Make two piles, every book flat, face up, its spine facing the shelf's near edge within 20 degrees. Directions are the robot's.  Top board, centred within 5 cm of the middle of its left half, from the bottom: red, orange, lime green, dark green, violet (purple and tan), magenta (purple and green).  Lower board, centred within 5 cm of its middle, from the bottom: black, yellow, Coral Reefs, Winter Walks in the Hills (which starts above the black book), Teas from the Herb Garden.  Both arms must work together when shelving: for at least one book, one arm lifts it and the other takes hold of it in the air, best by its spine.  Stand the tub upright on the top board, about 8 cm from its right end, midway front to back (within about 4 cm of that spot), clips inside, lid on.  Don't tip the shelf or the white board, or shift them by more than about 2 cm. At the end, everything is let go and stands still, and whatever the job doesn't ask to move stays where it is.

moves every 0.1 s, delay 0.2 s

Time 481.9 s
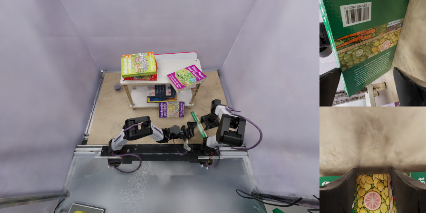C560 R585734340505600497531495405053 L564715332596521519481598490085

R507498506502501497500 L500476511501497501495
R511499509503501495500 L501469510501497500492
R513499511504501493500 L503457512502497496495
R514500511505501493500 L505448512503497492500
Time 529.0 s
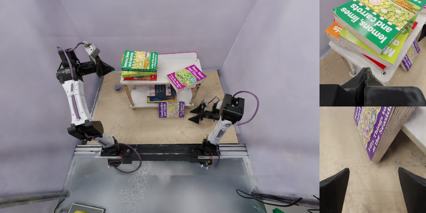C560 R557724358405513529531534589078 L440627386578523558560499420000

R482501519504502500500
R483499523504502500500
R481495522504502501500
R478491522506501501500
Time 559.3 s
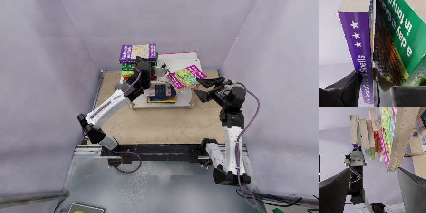C560 R551632360450512586505599489074 L476620395498509600500600491019

L496500500
L496497499
L496497499
L496497499
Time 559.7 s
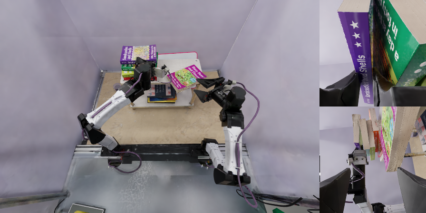C560 R551632360450512586505599489074 L476621395498509600500600491019

L496497498
L496497498
L496497498
L496497498
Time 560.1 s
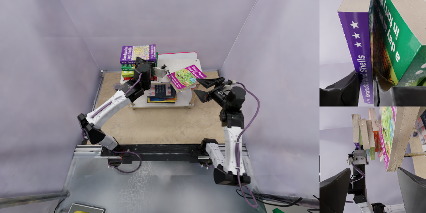C560 R551632360450512586505599489074 L476621395498508600500600492019

L498498499
hold
L501502500
L502503501
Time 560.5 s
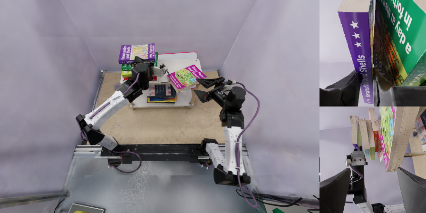C560 R551632360450512586505599489074 L474620395499507600501600493019

L501503500
L501502500
hold
hold
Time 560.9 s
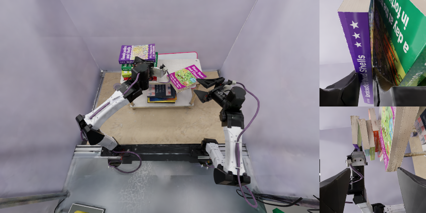C560 R551633360450512586505599489074 L475620395499508600501600492019

hold
hold
L501499502495500500504
L501498503489500499500
L502496504484500499514
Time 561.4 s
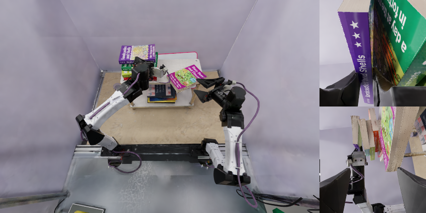C560 R551633360450512586505599489074 L474621395499509600500600491019

L501498505482500498506
L500507505479500500517
L500519505475500503509
L501527495478500505509
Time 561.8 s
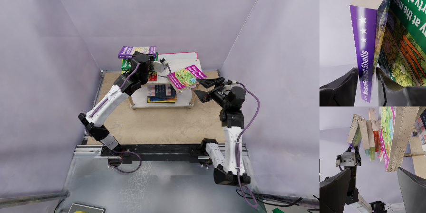C560 R551633360450512586505599489074 L475613396501517599504599483029

L501533483482500506500
L500537472486500507500
L499526468491500504500
L499515465495500502500
